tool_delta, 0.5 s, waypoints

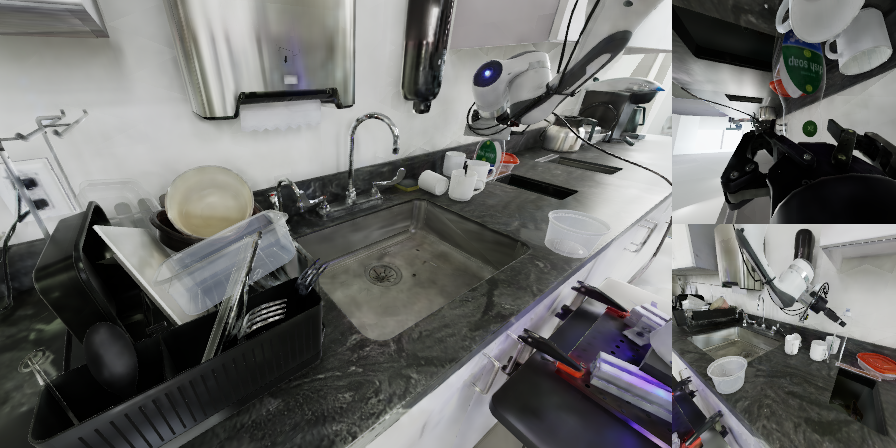R 583 185 1035, 55 51 66, -77 0 64, 84. Camera 393, -1 49 87, 100 2 0

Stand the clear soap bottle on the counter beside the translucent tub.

R498503518500500500500
